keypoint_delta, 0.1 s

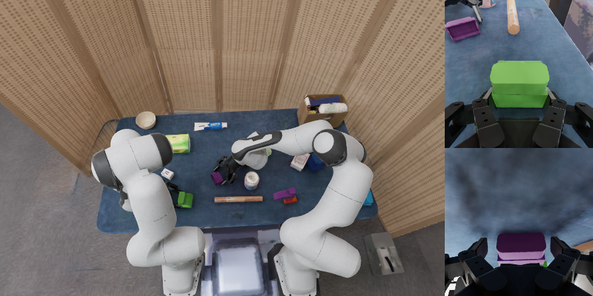R -43 1195 543, -64 69 -33, 45 -1 -89, 85. L -239 1191 416, 78 62 -5, -7 0 -100, 61. Camera 1211, -2 86 52, 100 2 0

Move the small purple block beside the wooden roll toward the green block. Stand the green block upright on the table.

R496497497487487497495488491 L502500498501502539496502459
